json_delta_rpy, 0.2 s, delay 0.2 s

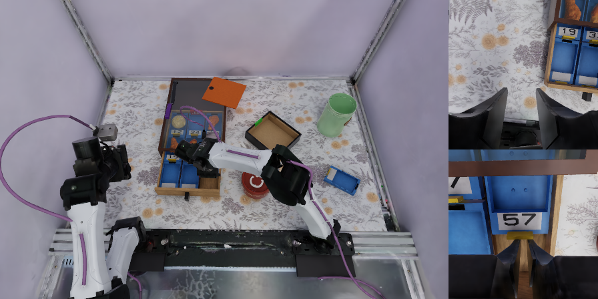R 244 74 47, 42 -4 -91, -4 -100 3, 10. L 184 335 220, 71 6 -71, 10 -100 1, 38. Camera -174 -3 966, 49 3 -87, 1 -100 -2

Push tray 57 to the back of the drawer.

{"right": {"position": {"x": 4.2, "y": 0.3, "z": -1.2}, "rotation": {"roll": 0.0, "pitch": -0.4, "yaw": 0.0}, "grip": 0.10}}
